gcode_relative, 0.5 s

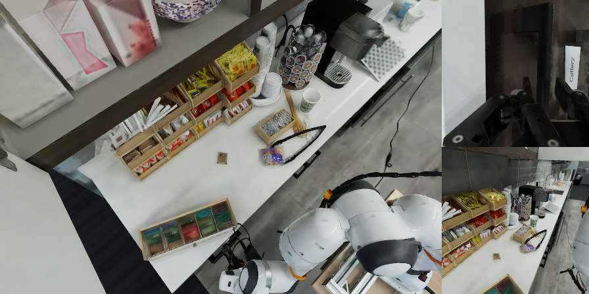R 418 454 -94, 65 -19 -74, -75 -3 -66, 33. Camera 390 517 1037, 33 -29 -90, -65 -76 0

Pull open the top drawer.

G91 G1 X2.8 Y-0.3 Z-3.1 A0.0 B0.0 C0.0 S33.2
